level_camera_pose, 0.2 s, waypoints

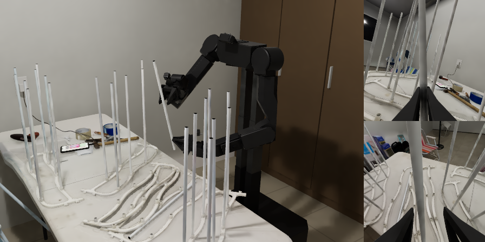R -85 544 1756, -39 45 -81, -89 3 45, 42. L -37 751 1783, -93 -37 -2, 9 -27 96, 10. Camera 921, 0 34 94, 100 0 0
R479636689461545419411503545042 L491688696407463498509473596010

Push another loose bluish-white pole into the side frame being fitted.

R478637687462545419410504544042 L489686697408460502512477596000
